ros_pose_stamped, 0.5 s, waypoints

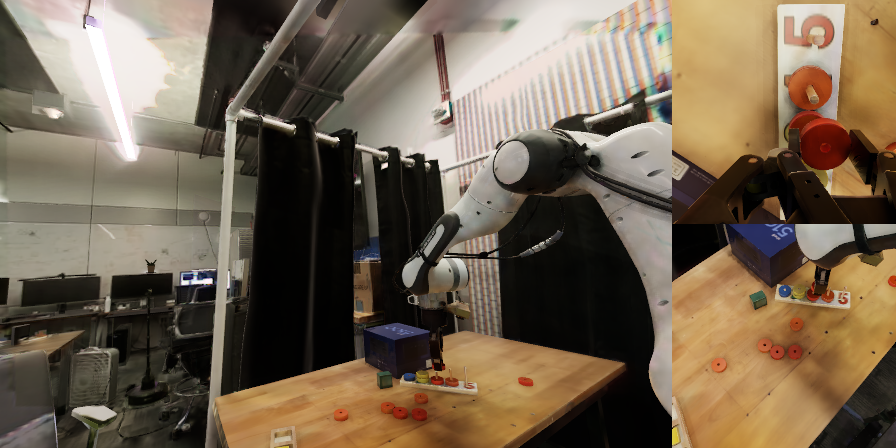R 590 -105 67, 0 -1 -100, -67 75 -1, 36. Camera -84 503 379, 90 -40 14, -40 -92 -5
pose: {position: {x: 0.5902, y: -0.1052, z: 0.0667}, orientation: {x: 0.356, y: -0.934, z: 0.004, w: 0.000}}
gripper: {position: 0.0359}

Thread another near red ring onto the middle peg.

pose: {position: {x: 0.5979, y: -0.1038, z: 0.0624}, orientation: {x: 0.360, y: -0.933, z: 0.000, w: 0.002}}
gripper: {position: 0.0003}
